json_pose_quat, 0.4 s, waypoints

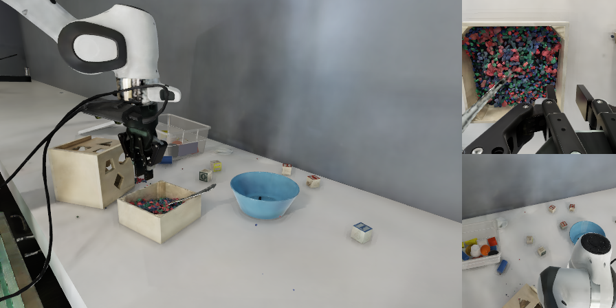R 348 -171 103, 1 1 -100, -24 97 1, 28. Camera 66 -736 362, 67 67 -32, 71 -70 5
{"arm": {"position": [0.348, -0.171, 0.103], "rotation": [0.007, -0.120, 0.993, 0.004], "gripper": 0.028}}

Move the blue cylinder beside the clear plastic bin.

{"arm": {"position": [0.369, -0.123, 0.203], "rotation": [0.041, -0.060, 0.997, -0.009]}}
